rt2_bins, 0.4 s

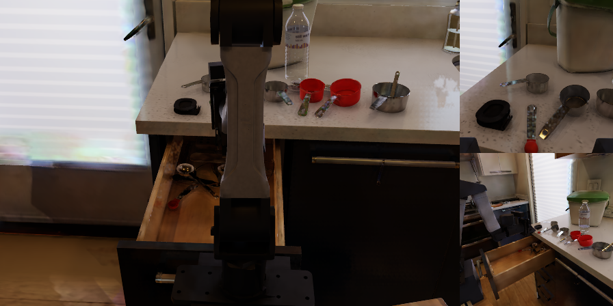R 451 55 50, 97 23 -9, 23 -97 2, 31. Camera -543 -15 553, 85 5 -52, 6 -100 0

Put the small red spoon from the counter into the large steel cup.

0 128 128 127 129 129 129 149
